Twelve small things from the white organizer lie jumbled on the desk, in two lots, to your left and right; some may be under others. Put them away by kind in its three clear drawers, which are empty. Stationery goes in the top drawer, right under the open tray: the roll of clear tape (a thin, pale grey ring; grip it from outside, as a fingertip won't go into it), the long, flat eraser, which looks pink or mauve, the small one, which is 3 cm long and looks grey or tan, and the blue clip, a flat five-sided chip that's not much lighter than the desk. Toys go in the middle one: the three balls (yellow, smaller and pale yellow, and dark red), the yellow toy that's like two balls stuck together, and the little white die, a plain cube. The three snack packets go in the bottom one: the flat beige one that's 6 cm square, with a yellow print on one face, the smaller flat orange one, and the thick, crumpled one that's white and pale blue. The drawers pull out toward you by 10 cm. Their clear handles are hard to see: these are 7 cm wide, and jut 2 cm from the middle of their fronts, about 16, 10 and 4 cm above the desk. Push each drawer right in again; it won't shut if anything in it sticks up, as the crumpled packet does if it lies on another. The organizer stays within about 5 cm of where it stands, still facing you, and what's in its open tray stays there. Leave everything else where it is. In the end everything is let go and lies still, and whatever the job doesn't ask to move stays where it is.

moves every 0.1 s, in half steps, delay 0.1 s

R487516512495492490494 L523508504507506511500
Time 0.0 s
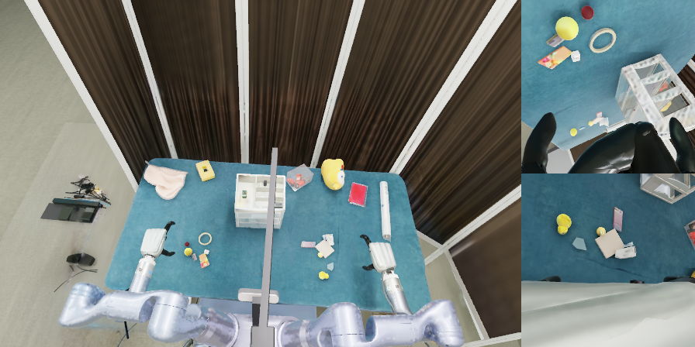C555 R607787359456582537496458590105e621712282 L419789375568566533498456590102e385718302

R475534523491484482494 L545518506512514520500
R462550536487476476494 L573526509516522527500
R454562542483472470500 L583532513520524535500
R447564547483470467495 L593532513523526535493
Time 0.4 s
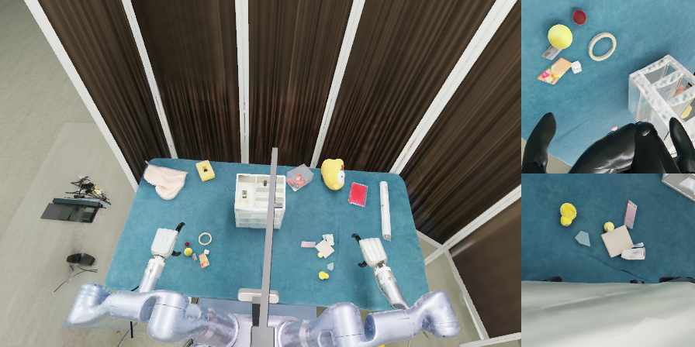C555 R602795365465590525479466592099e621713289 L428793376558575533517449585102e388725304

R447566547482470466500 L593532513523526535493
R449566548483470467495 L593534513522526537500
R449566548483470467500 L593536513522528537500
R453562544483474470500 L593536511522528537500
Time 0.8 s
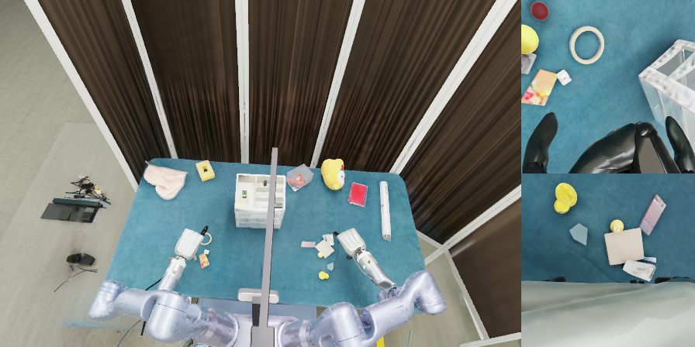C555 R591810376488599507450488586090e616715304 L448801380539584538551446567097e396739310

R455556541487478476500 L593536511520528538500
R468542528492486485500 L595536512520528538494
R475532518495492493500 L592534512522526537494
R489518509 L593534513522526537500
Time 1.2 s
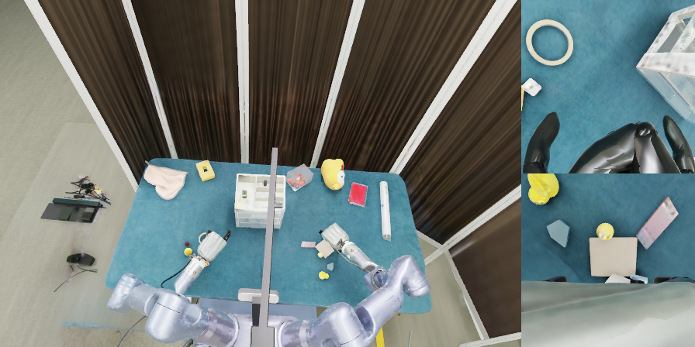C555 R584818382499600500441500581090e612717313 L464807382523586545574454550093e404746316

R496506502 L592536515520528538500
L591534519522528539500
L590532524522526539500
L590532527522526539500
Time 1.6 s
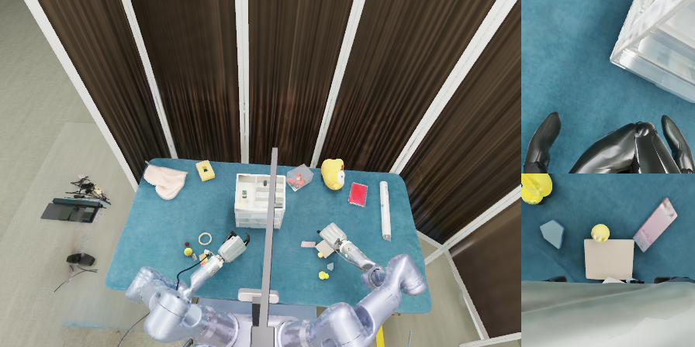C555 R583820383500600499440501580090e610719314 L481815386508583556592472528091e415750324

L589532528522526539500
L583530529519526537500
L578528529518524534500
L555520528513516524500
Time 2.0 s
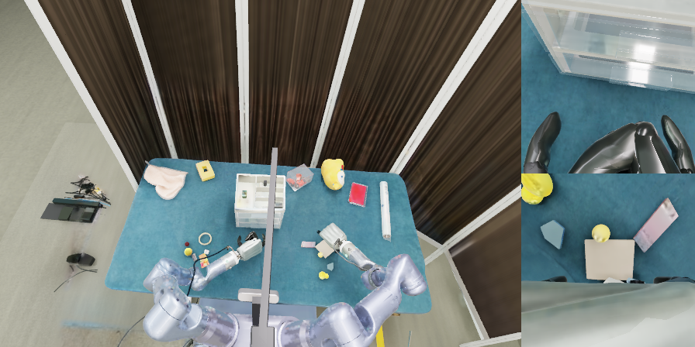C555 R583820383500600499440501580090e610719314 L498821392497574567600497508091e427752331

L540514521508512515500
L520506514505506507500
L509502502
L503502497
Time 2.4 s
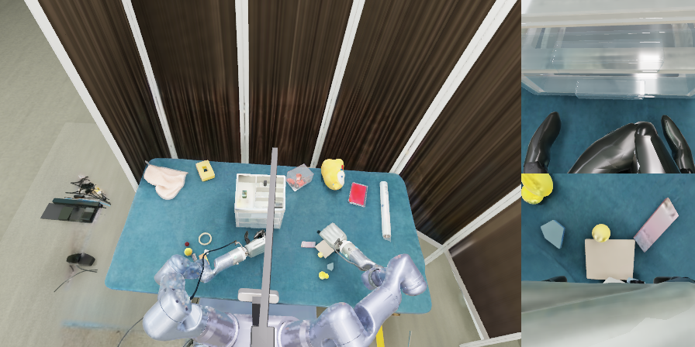C555 R583820383500600499440501580090e610719314 L504823396495569572600506501091e434752333

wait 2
R500506500
R500510500
R496514499
R494516498
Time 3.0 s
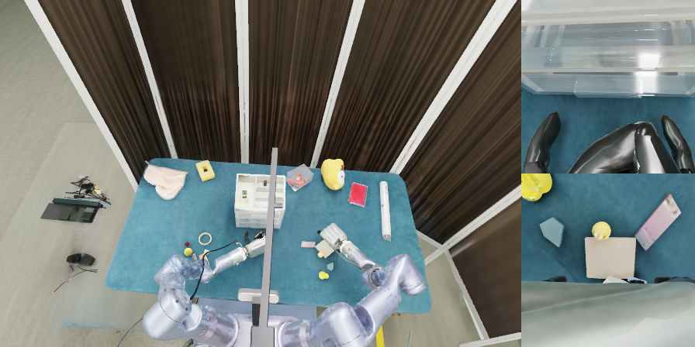C555 R584821383501600499440501580090e610720314 L505824396495569572600506501091e434753333

R497514497
R497514497
R497514497
R495514496
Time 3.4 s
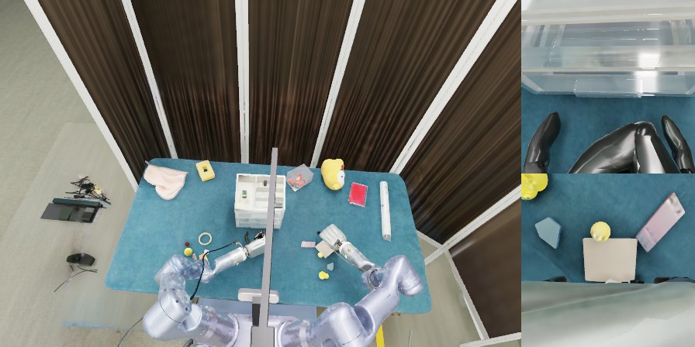C555 R584823383501600499440501580090e610722315 L505824396495569572600506501091e434753333

R497514497
R496514499
R496514499
R497514497
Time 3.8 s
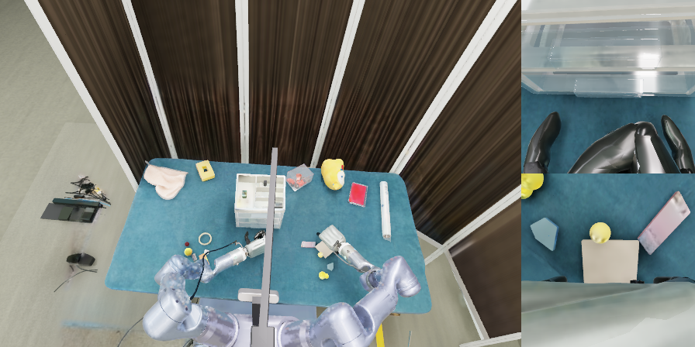C555 R583826383501600499440501580090e609725315 L505824396495569572600506501091e434753333

R497516497
R495514496
R494514498
R496514499
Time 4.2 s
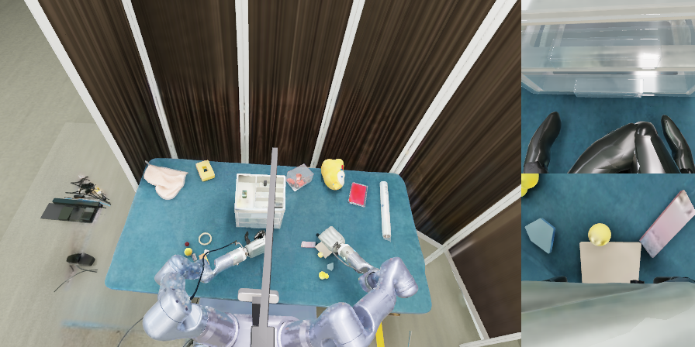C555 R583828383501600499440501580090e608727315 L505824396495569572600506501091e434753333

R497514497
R497512497
R497512497
R494510498
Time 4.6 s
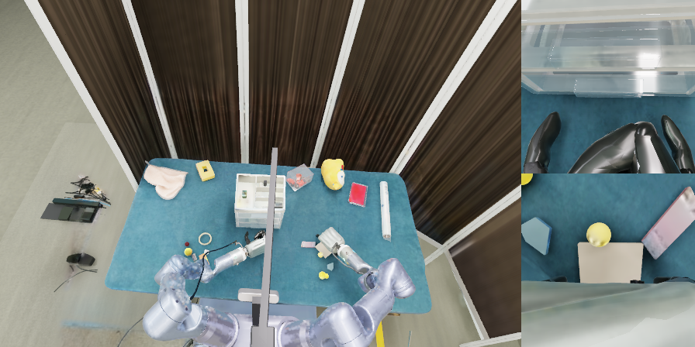C555 R584831383501600499440501580090e607729315 L505824396495569572600506501091e434753333

R495510496
R497508497
R497508497
R496506499
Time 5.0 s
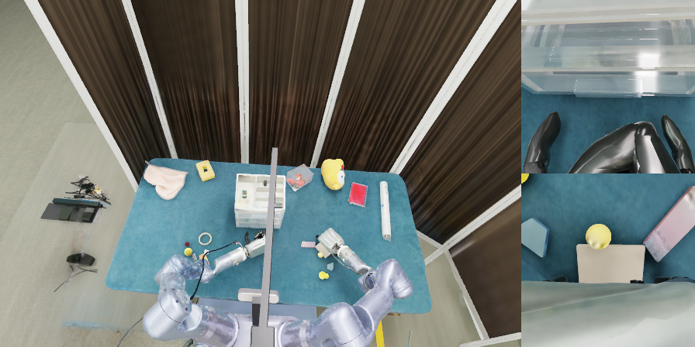C555 R584832383501600499440501580090e606731315 L505824396495569572600506501091e434753333

R496506499
R500500500
hold
hold
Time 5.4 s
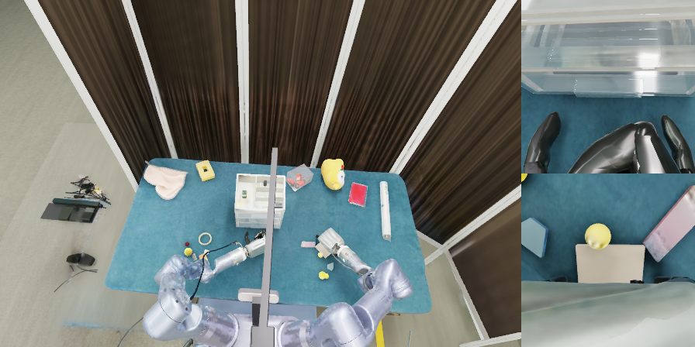C555 R584833383500600499440501580090e606731315 L505824396495569572600506501091e435753334

hold
R498502499500500500483 L501500511
R494504498498500499483 L502498523
R494504498500500500473 L504496529
R495506496499500502480 L504498529
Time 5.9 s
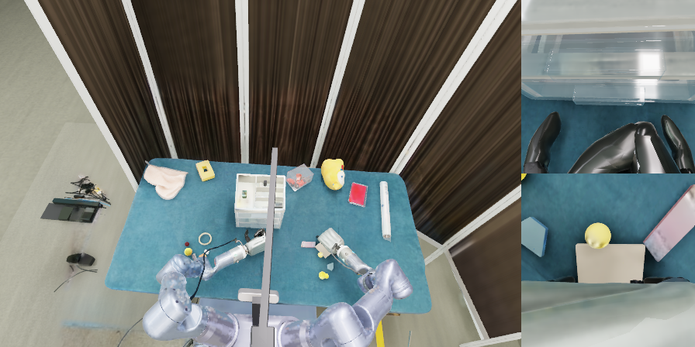C555 R584833383501600499440501580067e606731315 L505824399495570571600506501091e436753334

R497504497500500500492 L505498522
R497504497500500500494 L504496517
R497486497499500502494 L504498508502500501477
R498470496499500502495 L502498504502500501477
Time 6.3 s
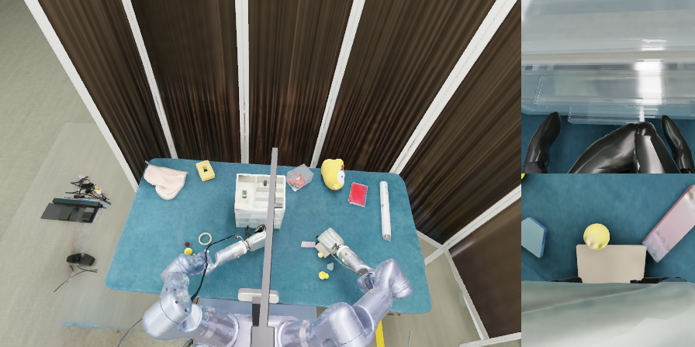C555 R583833383501600499440501580059e606730315 L505824403495569572600507501084e440753334

R497444503501496498505 L500500500500500500485
R495428506504494498500 L501498498500500500493
R481432504507480498500 L500498487500500500495
R469444500508468496500 L499498476500500500495
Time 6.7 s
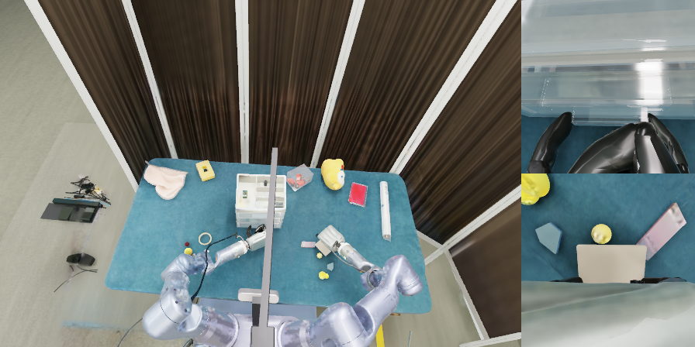C555 R581822382501600500436501577059e609721315 L505824403494569572600507501067e439753334

R453454497511454493500 L495500459498500499495
R447460497512448495500 L493500447498500499505
R447468497512450495500 L492500435
R447472497511454493500 L493498431
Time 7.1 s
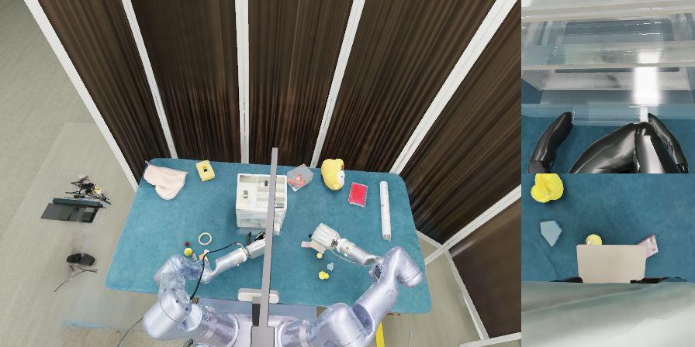C555 R572813382503600507415499553059e607715319 L505824393495569572600507500067e433752333

R453480497508468496500 L493498437
R460486500506482500500 L492500444
R480496499502492501500 L494500461
R490498499 L495500475
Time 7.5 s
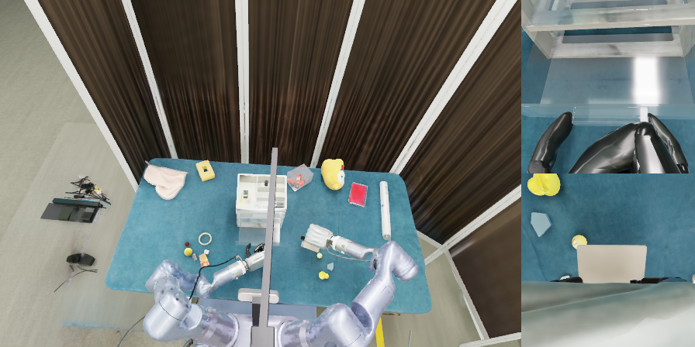C555 R564810381504599513407499536059e604713323 L505824381495569572600507500067e427754329

L495498488500498500523
L495498496501498498523
L493496486500498500511
L492496469500500500505
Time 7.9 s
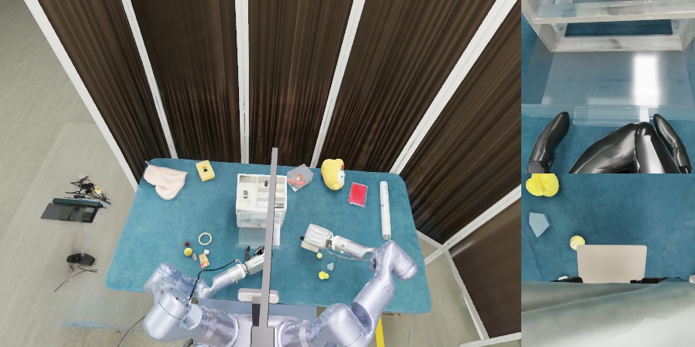C555 R564810381504599513406499535059e604714323 L504823378495569572600507500078e425754327

L469496466
L448492469497498500500
L422492481488492498495
L405494488480488496495
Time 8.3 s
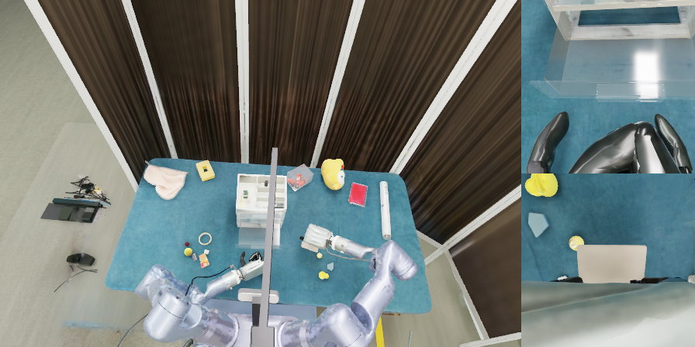C555 R564810381503599513406499535059e604714323 L498822371495571570600506501080e419752325

L395496497468482494490
L396498499458478491491
L395500500455478491488
L395500500455478491492
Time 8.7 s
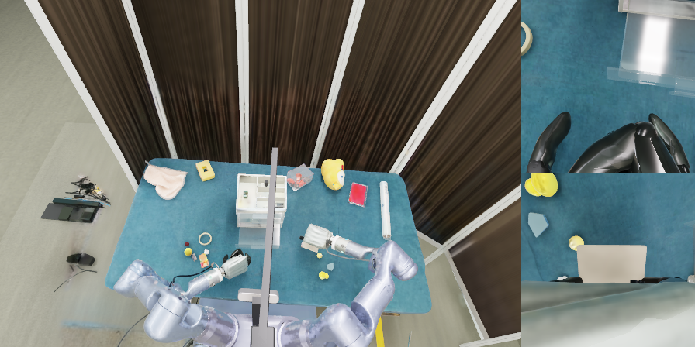C555 R564810381503599513406499535059e604714323 L478821369494588548599500513069e407741326

L397498502457478492489
L398496503457478492491
L402498501460480495492
L408496503467484496500
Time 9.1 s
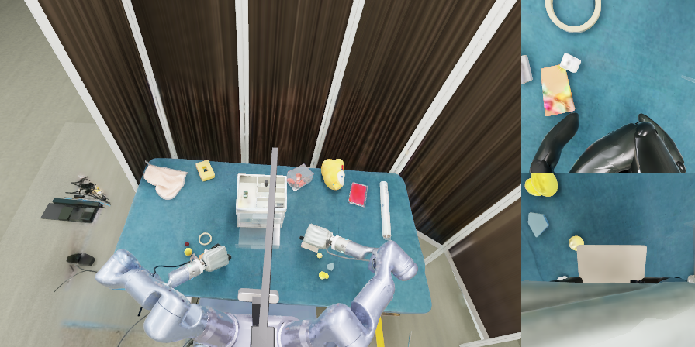C555 R564810381503599513406499535059e604714323 L458822368497599514596499529053e399726329

L429498503480492499500
L446496504492496501500
L476496501
L490498502
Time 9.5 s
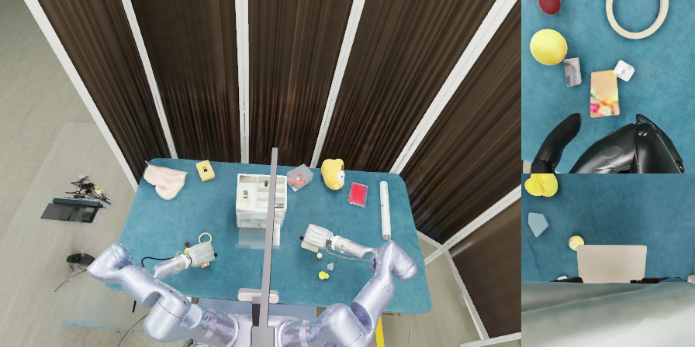C555 R564810381503599513406499535059e604714323 L445822368499600499593502536050e398719330

hold
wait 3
L500504500
L500510500
L498514499
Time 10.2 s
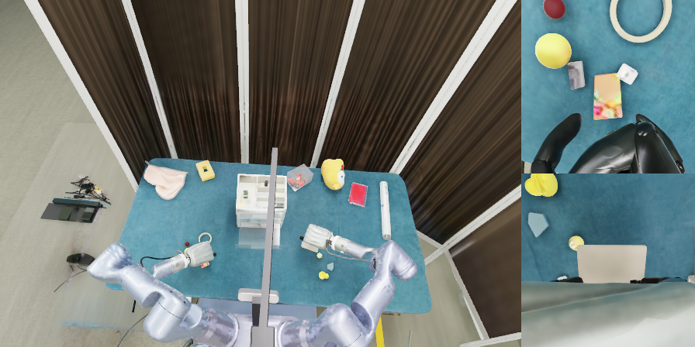C555 R564810381503599513406499535059e604714323 L445822369498600499593502536050e398719330

L498514499
L498512499
L500512497
L500514497
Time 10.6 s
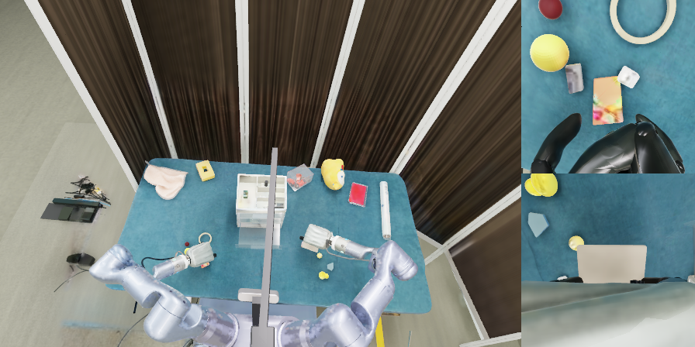C555 R564810381503599513406499535059e604714323 L445824369498600499593502536050e399721330

L500514497
L500514500
L498514499
L500514497
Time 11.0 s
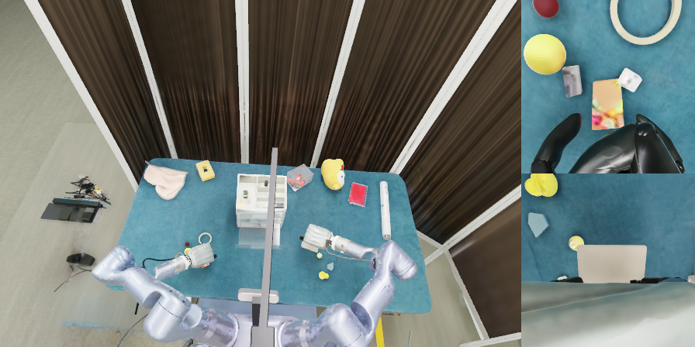C555 R564810381503599513406499535059e604714323 L445827369498600499593502536050e399724329

L500514497
L501514498
L498514499
L500514497
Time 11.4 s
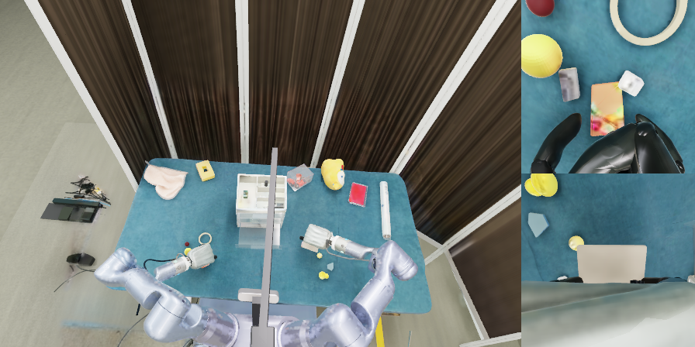C555 R564810381503599513406499535059e604714323 L445830369498600499593502536050e400726329

L500514497
L501508498
L498506499
L498506499
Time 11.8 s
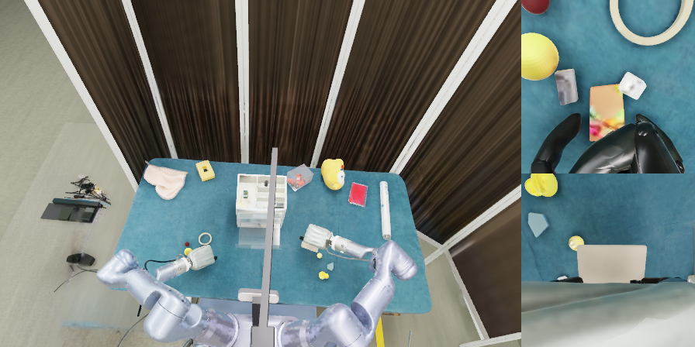C555 R564810381503599513406499535059e604714323 L445832369498600499593502536050e401729329

L500508497
L501508498
L498506499
L498506499
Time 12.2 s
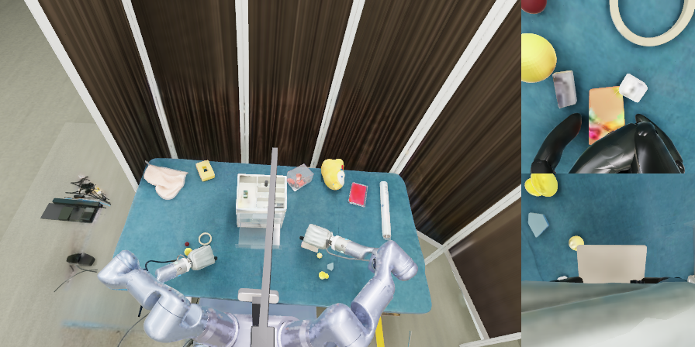C555 R564810381503599513406499535059e604714323 L445833369499600500593501536050e401730329

L500500500
hold
hold
hold
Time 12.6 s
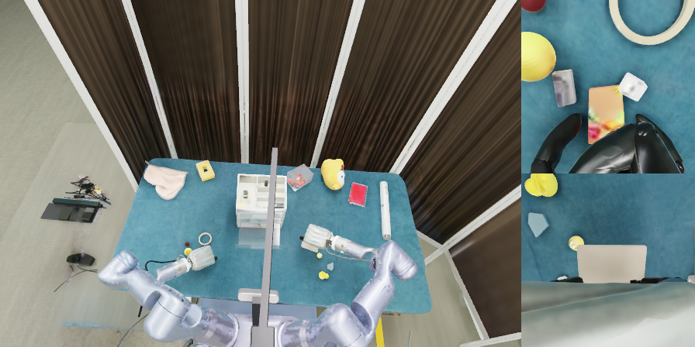C555 R564810381503599513406499535059e604714323 L445833369499600499593501536050e401730329

hold
R470500511505494497500 L499504502500500500488
R441502521510490495500 L496506502502500501488
R404502526514484496500 L498506499502500501481
R392504532518482494500 L500506497500500500485
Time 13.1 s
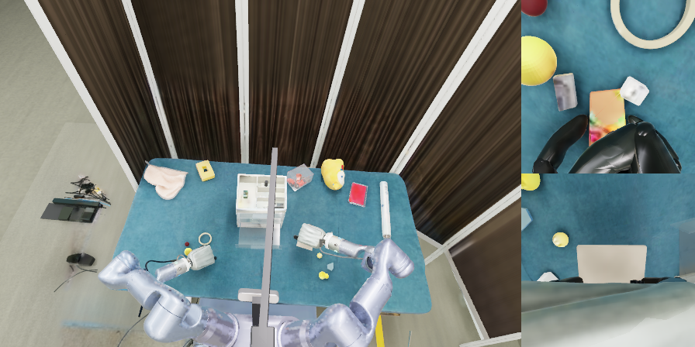C555 R555810384505598519404500530059e601715326 L444834369498600500593502536033e401730329

R377502527518482494500 L500504500498500499495
R377504522518482494500 L500502497498500499495
R385506515514484496500 L500488497500500500495
R393508512511488496500 L500474497500500500505
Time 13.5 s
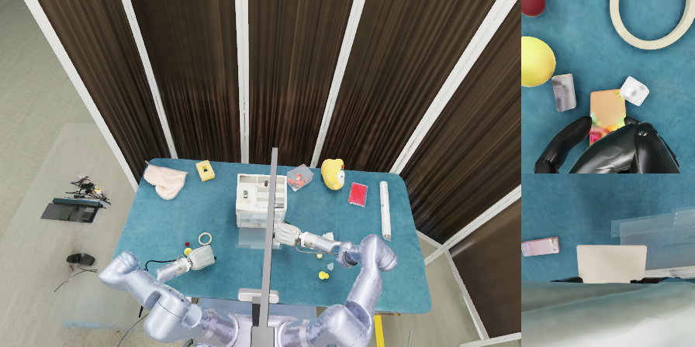C555 R531811389506594533401501516059e593720332 L445833369499600500593501536029e401730329

R419516515507492498500 L498450506
R437526515 L497434513503502500500
R469538515 L497426537509504502500
R481546510 L498426556513508503500
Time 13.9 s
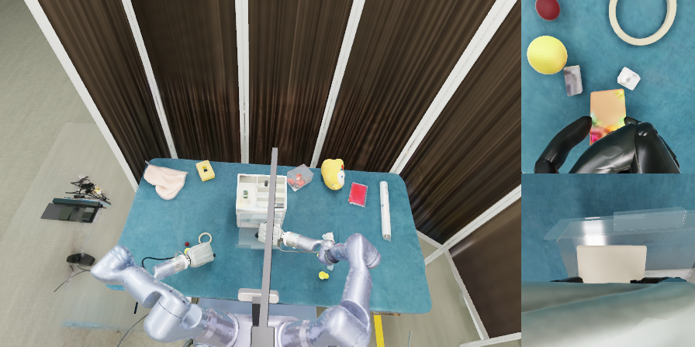C555 R516815392506593537401501511059e585726335 L445823370498600501594501535029e399721330

R496548507 L503434571517510501500
R499544502 L509446573517510501500
R500534500 L516464553513508500500
R500528500 L518476531508506499500
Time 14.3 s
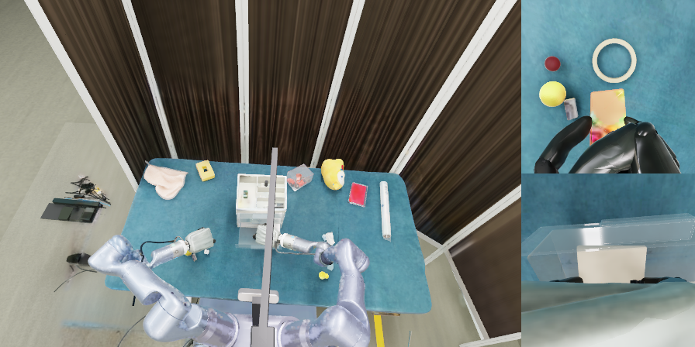C555 R514824394506593537401501512059e579734335 L445812383497599511596500529029e400713334

R500514500500500500524 L511490512
R503506500500500500524 L505496507
R503500500500500500513
R503500500501500498506
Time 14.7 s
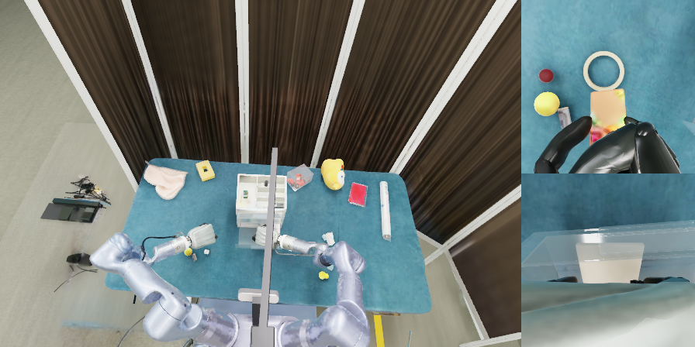C555 R514826394505593537401501511070e577737334 L447810386498599513596499527029e401712335

R504484493
R505466491
R510446479
R516436469
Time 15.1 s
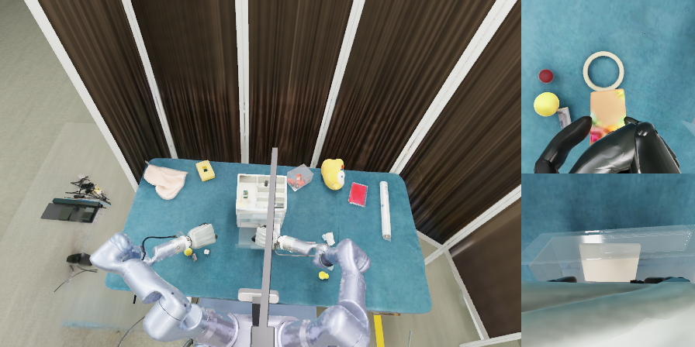C555 R514822391506592538401502511071e582733334 L447810386498599513596499527029e401712335

R535440459496506502500
R553448453496512502500
R578470461492526504495
R590484471485540508495
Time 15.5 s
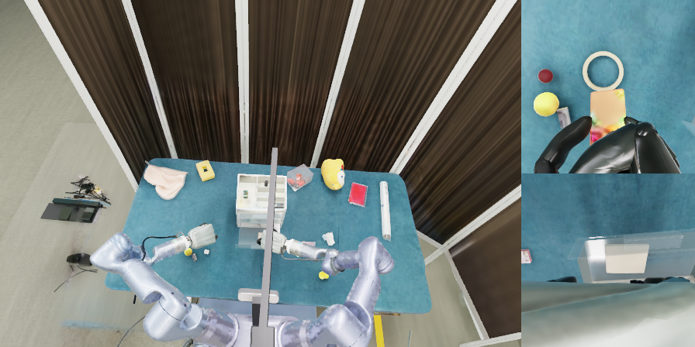C555 R521810382506593536401501516071e595723329 L447810386498599513596499527029e401712335

R601498483481548510494
R601502489480552512495
R600512506480554512500
R594520516478554513500
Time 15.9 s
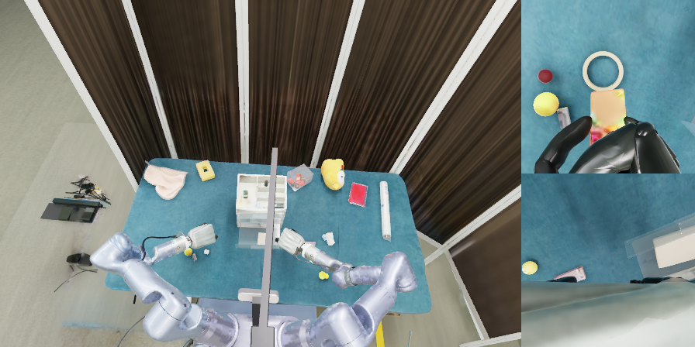C555 R541810379509597521412498548068e608723317 L447810386498599513596499527029e401712335

R589528534481552510500
R586534544483552511500
R578534545485548511500
R571532539485542508500
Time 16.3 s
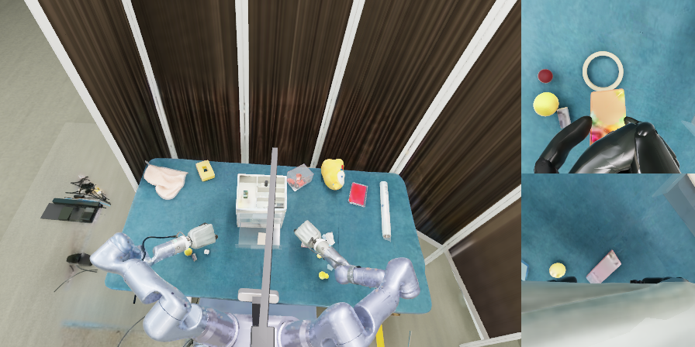C555 R562817387505600503440501580068e609725314 L447810386498599513596499527029e401712335

R554524532489528507500
R537518524495516503500
R515510510
hold
